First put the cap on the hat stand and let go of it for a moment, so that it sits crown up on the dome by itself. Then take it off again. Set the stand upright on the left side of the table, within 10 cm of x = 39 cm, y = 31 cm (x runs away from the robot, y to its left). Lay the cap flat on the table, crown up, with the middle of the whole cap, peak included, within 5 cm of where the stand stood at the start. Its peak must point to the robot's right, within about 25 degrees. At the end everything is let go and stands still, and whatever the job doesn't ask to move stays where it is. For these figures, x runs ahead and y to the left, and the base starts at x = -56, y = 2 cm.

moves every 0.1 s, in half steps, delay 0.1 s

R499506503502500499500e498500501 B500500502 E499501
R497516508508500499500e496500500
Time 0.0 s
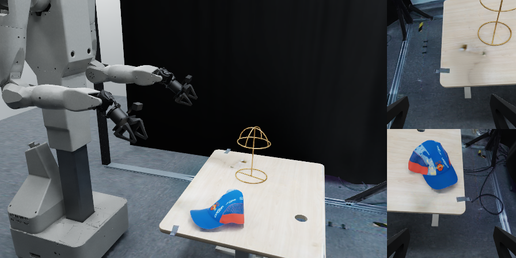C520 R452621554570561463467483407089e312590615 L504619691578560481465516408089e359590736 E500553

R490536519516498498500e489500500
R481556529525496499500e481500501
R469576537534494500500e473498502
R460584541540496498500e467498502
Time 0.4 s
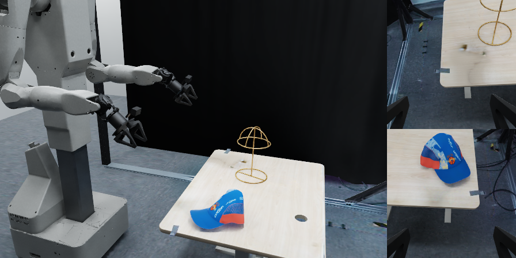C520 R449630562572565478470500405089e309590615 L504619691578560481465516408089e359590736 E500553

R451588545545498495500e462498502
R442590550550500496500e456496502
R436588550554504494500e454494503
R430580546555508492500e451494502
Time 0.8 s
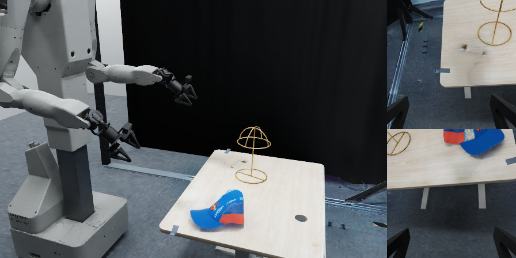C520 R441645571575566500472531409089e302589615 L504619691578560481465516408089e359590736 E500553

R424572538556512489500e448492503
R419566529555516487500e448490503
R413558514553520486500e448488503
R411550502550524485500e448488503
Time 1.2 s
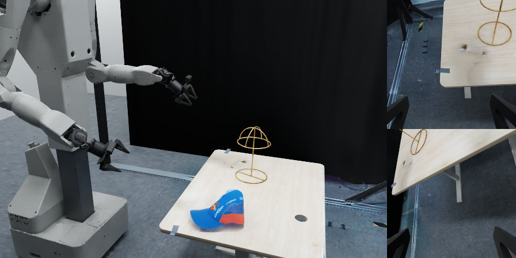C520 R427657580582554519471568432089e293588616 L504619691578560481465516408089e359590736 E500553

R408544488548530486500e448486503
R407538476544532485500e449484500
R405534464539534485500e451484502
R403532454534536487500e455484500
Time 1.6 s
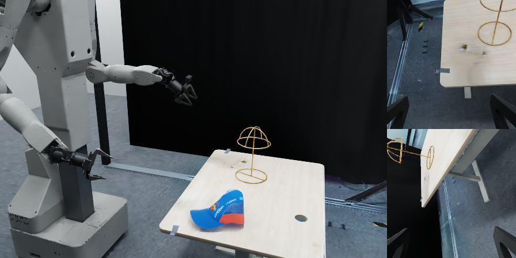C520 R407664577593534515471591470089e281584617 L504619691578560481465516408089e359590736 E500553

R403528449528536489500e458484501
R408526450522534491500e462484502
R414522449519532493500e467486502
R424518452514528492500e472488500
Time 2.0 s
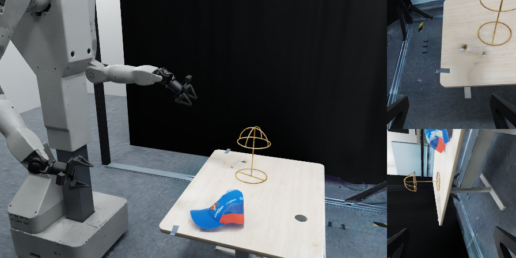C520 R392668569597526500474596492089e274582617 L504619691578560481465516408089e359590736 E500553

R435514459510524494500e478490500
R451512467507518497500e485494499
R473506480504510499500e491496499
R492502490e497500499
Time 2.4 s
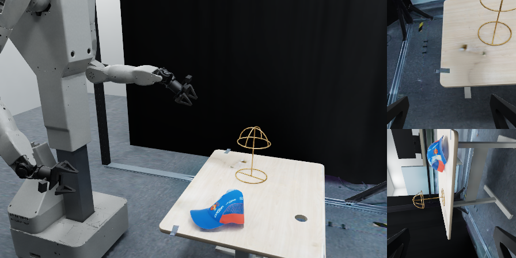C520 R379671562597523487478597503089e270580618 L504619691578560481465516408089e359590736 E500553

R500500494
R504498494
R504500494
R504500494
R504500494
R502498495
R502498495
R503498497
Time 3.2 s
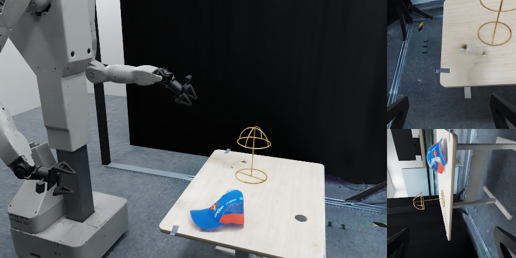C520 R378671562596523486478597503089e270580618 L504619691578560481465516408089e359590736 E500553

hold
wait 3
B505500500
B510501500
B515501500
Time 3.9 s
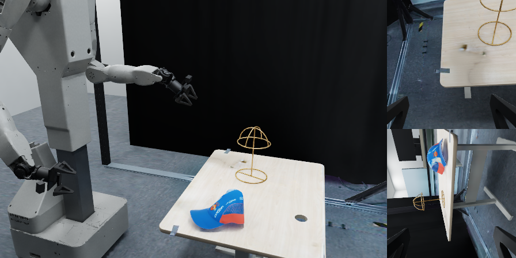C520 R379671561597522486478597503089e271580617 L505619691578560481465516408089e360590736 E500553

B518502500
B519502500
B519502500
B520502500
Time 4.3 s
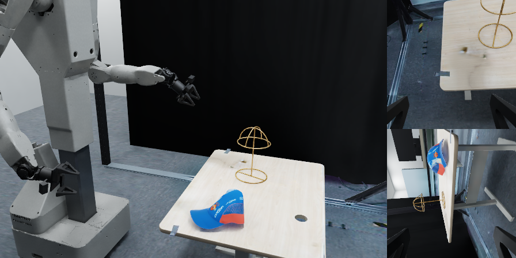C520 R383671560597522486478597503089e275580616 L509619689578560481465516408089e364590735 E500553

B520503500
B520503500
B520503500
B520503500
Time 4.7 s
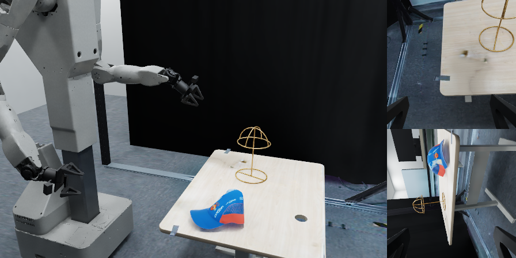C520 R388671558597522486478597503089e279580615 L513619688578560481465516408089e368590733 E500553

B519503500
B519503500
B519503500
B520502500
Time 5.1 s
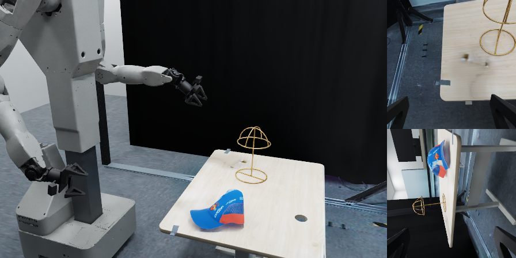C520 R393671557597522486478597503089e284580613 L519619687578560481465516408089e374590732 E500553

B520502500
B520502500
B520503500
B520503500
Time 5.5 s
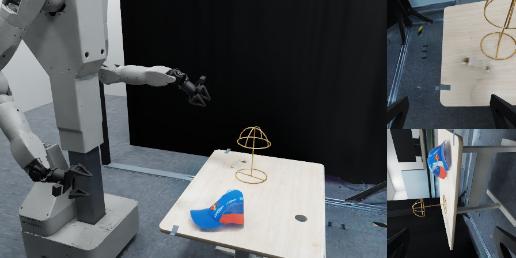C520 R397671555597522486478597503089e289580612 L523619685578560481465516408089e378590730 E500553

B520503500
B520503500
B520503500
B519503500
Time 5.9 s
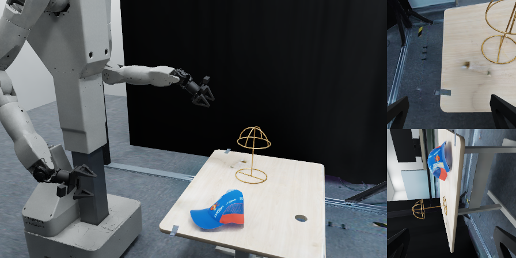C520 R403671554597522486478597503089e294580610 L529619684578560481465516408089e383590729 E500553

B519503500
B519503500
B520503500
B520502500
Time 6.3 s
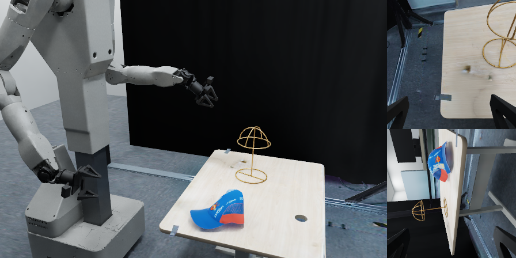C520 R408671553597522486478597503089e299580609 L534619682578560481465516408089e388590728 E500553

B520502500
B520502500
B520503500
B519503500
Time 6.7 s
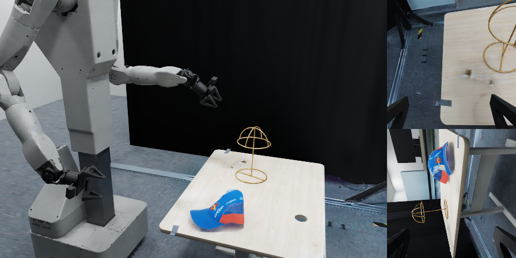C520 R412671551597522486478597503089e303580607 L538619681578560481465516408089e393590726 E500553

B519503500
B519503500
B520503500
B520503500
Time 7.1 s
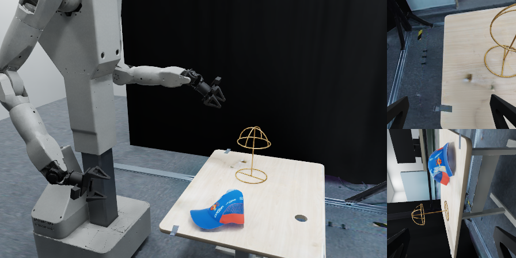C520 R418671550597522486478597503089e309580606 L543619680578560481465516408089e398590725 E500553

B520503500
B520503500
B520503500
B520502500
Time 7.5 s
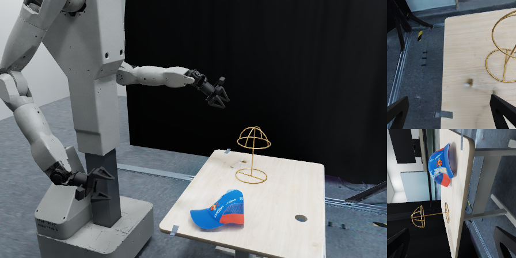C520 R423671548597522486478597503089e314580605 L548619678578560481465516408089e403590723 E500553

B520502500
B519502500
B519503500
B519503500
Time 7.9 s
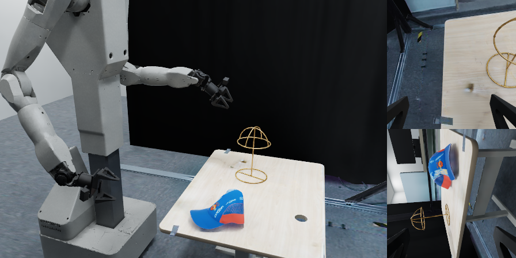C520 R427671547597522486478597503089e318580603 L553619677578560481465516408089e407590722 E500553

B520503500
B520503500
B520503500
B520503500
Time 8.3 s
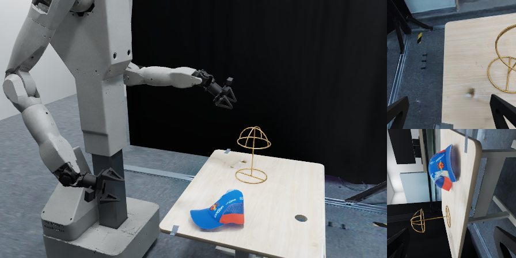C520 R432671545597522486478597503089e323580602 L558619675578560481465516408089e413590720 E500553

B520503500
B520503500
B520503500
B519503500
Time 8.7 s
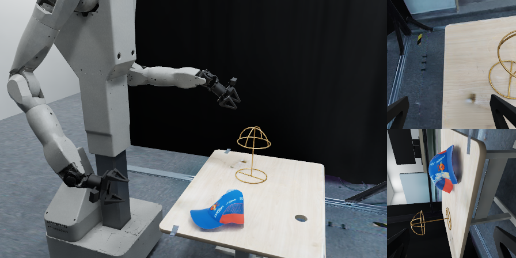C520 R437671544597522486478597503089e328580600 L562619674578560481465516408089e417590719 E500553

B519502500
B519502500
B520502500
B520503500
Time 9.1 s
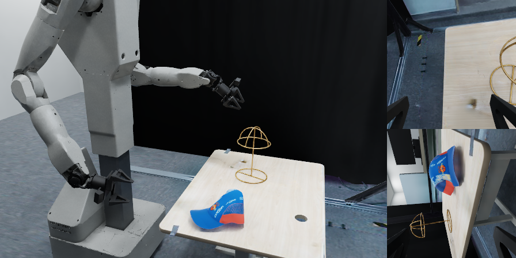C520 R441671543597522486478597503089e333580599 L567619673578560481465516408089e422590718 E500553

B520503500
B520503500
B520503500
B520503500
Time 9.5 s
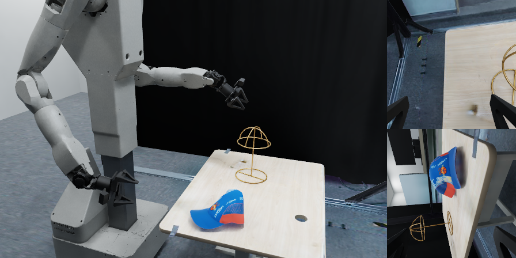C520 R446671541597522486478597503089e338580598 L572619671578560481465516408089e427590716 E500553

B520503500
B519503500
B519503500
B519502500
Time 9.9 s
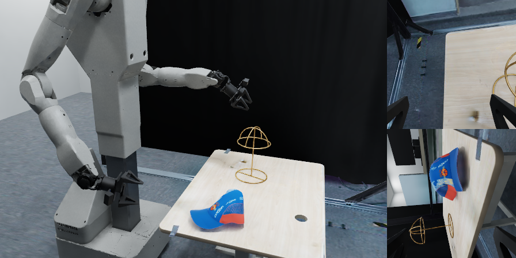C520 R452671540597522486478597503089e343580596 L578619670578560481465516408089e432590715 E500553

B520502500
B520502500
B520503500
B520503500
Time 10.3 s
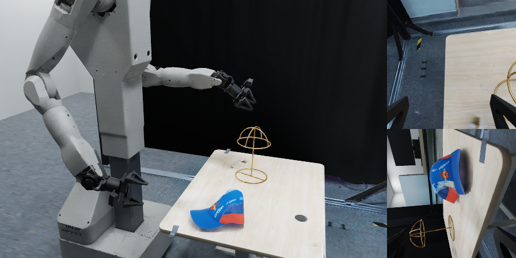C520 R456671539597522486478597503089e347580595 L582619668578560481465516408089e436590714 E500553

B520503500
B520503500
B519503500
B519503500
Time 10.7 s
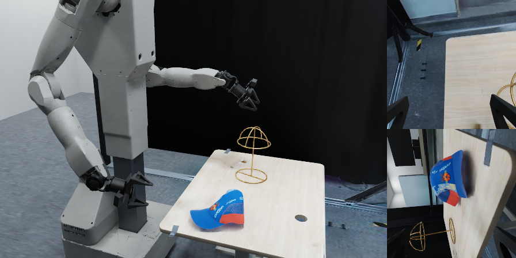C520 R462671537597522486478597503089e353580593 L587619667578560481465516408089e442590712 E500553

B519503500
B520503500
B520503500
B520502500
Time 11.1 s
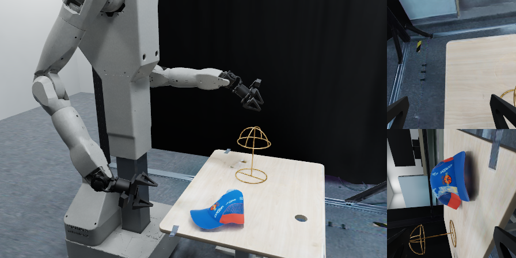C520 R467671536597522486478597503089e358580592 L592619665578560481465516408089e447590711 E500553

B520502500
B520502500
B520503500
B520503500
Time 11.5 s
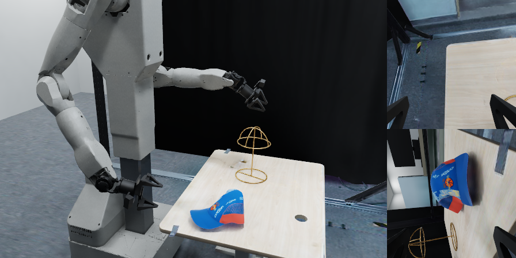C520 R471671534597522486478597503089e362580590 L597619664578560481465516408089e451590709 E500553

B519503500
B519503500
B519503500
B520503500
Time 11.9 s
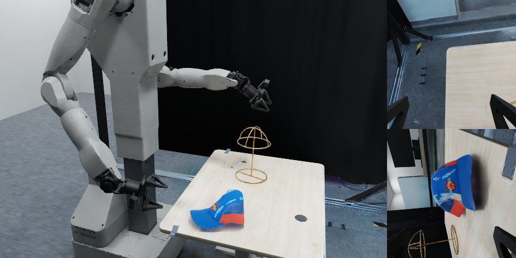C520 R476671533597522486478597503089e367580589 L602619663578560481465516408089e457590708 E500553

B520503500
B520503500
B520503500
B520503500
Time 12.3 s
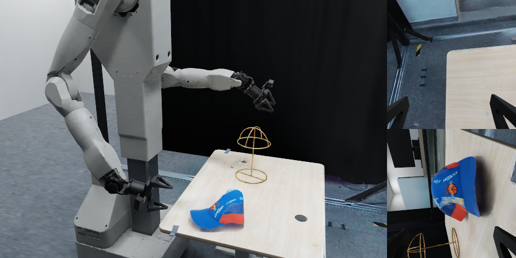C520 R481671531597522486478597503089e372580588 L607619661578560481465516408089e462590706 E500553

B520502500
B519502500
B519502500
B519503500
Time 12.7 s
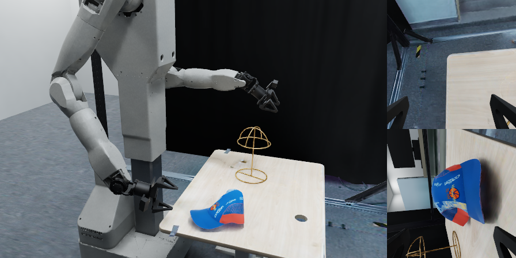C520 R486671530597522486478597503089e377580586 L612619660578560481465516408089e467590705 E500553

B520503500
B520503500
B515502500
B510502500
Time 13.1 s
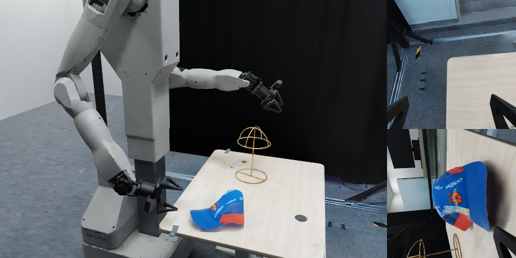C520 R491671529597522486478597503089e381580585 L617619658578560481465516408089e471590704 E500553

B505502500
hold
hold
hold
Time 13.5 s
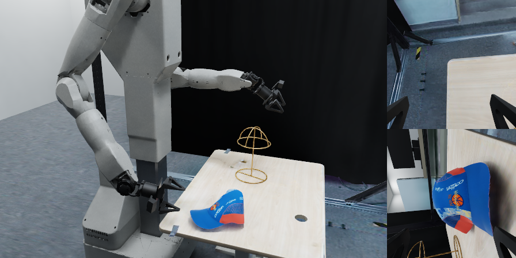C520 R492671528597522486478597503089e384580584 L618619658578560481465516408089e472590703 E500553

R507522502500502500467
R512544504500502500467
R520554503500502500480
R529548508500502500500
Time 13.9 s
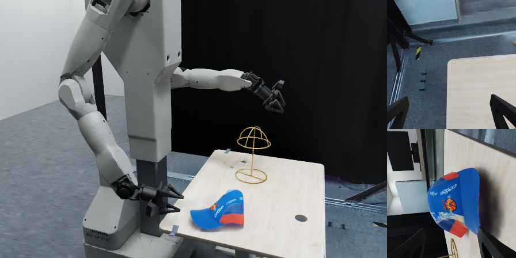C520 R492677527596523484477597503054e388582583 L618619658578560481465516408089e472590703 E500553

R537536503
R545528500
R554514496
R561504492
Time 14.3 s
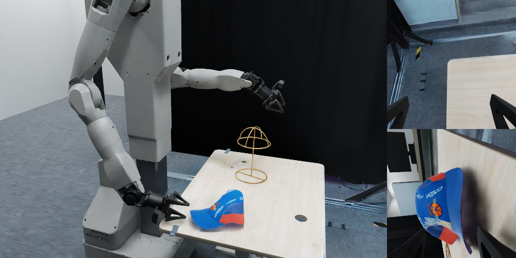C520 R499684527596523483477597504055e398585582 L618619658578560481465516408089e472590703 E500553

R541500495
R537500496
R533502498
R530506499
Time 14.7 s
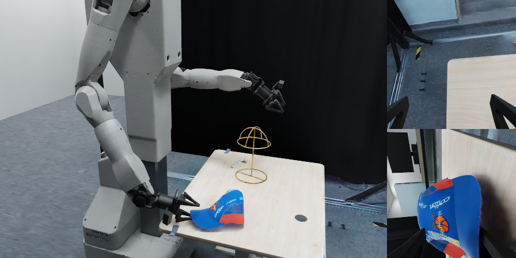C520 R507683525596522483478598503055e404587580 L618619658578560481465516408089e472590703 E500553

R522502502500500500460
R518500502499500498460
R511496502500500494460
R506494504498500490480
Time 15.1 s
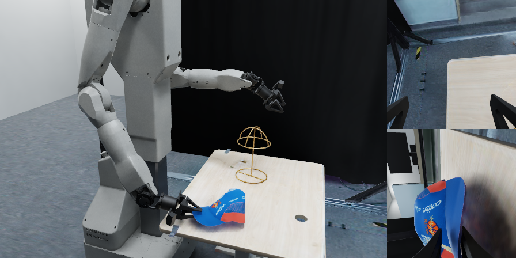C520 R510681524597518482482598503008e407587580 L618619658578560481465516408089e472590703 E500553

R504496505498498490493
R502494506497498486494
R504490505495500482495
R505488502497500482495
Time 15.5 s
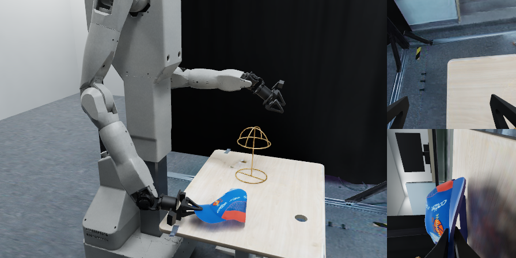C520 R510680525598510483490599501006e409588579 L618619658578560481465516408089e472590703 E500553

R507490502499500487495
R509496501
R505498502
R506496504
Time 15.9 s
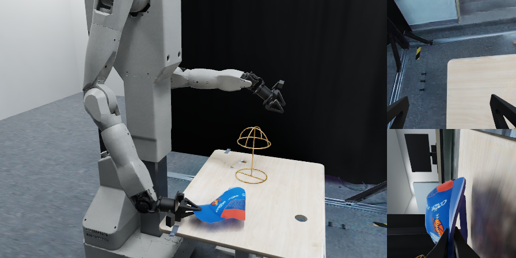C520 R510680525598505482495600500006e412588578 L618619658578560481465516408089e472590703 E500553

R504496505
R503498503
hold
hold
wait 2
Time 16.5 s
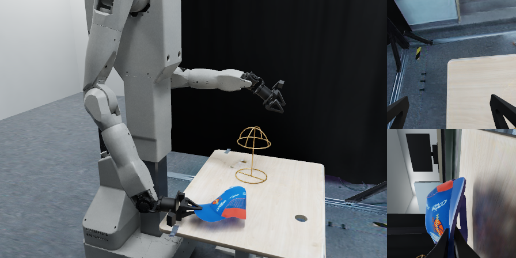C520 R511679525598504482496600500006e411588579 L618619658578560481465516408089e471590704 E500553

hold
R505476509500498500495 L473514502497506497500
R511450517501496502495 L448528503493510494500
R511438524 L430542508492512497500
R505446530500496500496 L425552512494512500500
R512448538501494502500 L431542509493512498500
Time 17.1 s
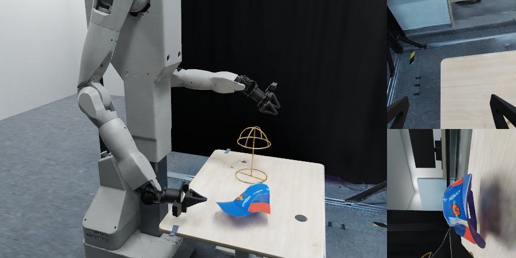C520 R516668529599503486497600499000e403587582 L607625658578556472459512410089e462589709 E500553

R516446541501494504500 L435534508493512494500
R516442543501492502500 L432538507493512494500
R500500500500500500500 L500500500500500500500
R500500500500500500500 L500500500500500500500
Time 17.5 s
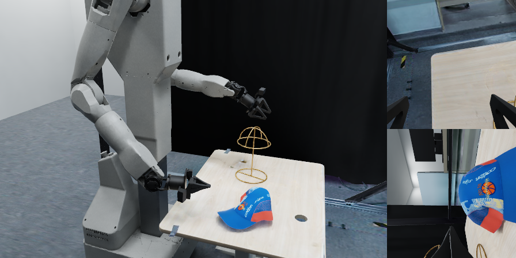C520 R519658535599502490498600500000e397585586 L596632660577555466454510412089e454587714 E500553

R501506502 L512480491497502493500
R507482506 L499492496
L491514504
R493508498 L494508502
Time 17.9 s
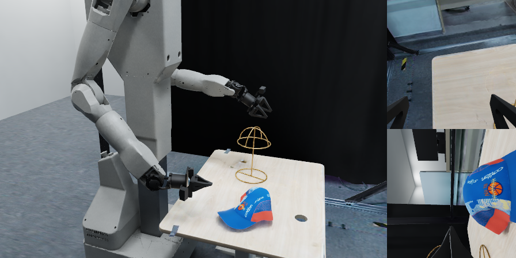C520 R520658535599503490497600499000e397585585 L599628659579550465454510412089e455587714 E500553

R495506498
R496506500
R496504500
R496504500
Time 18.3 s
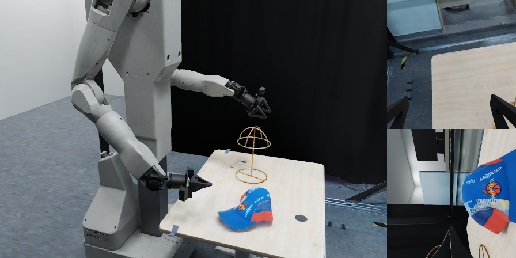C520 R520658535599504490496600499000e397585585 L599628659579551465454510412089e454587714 E500553

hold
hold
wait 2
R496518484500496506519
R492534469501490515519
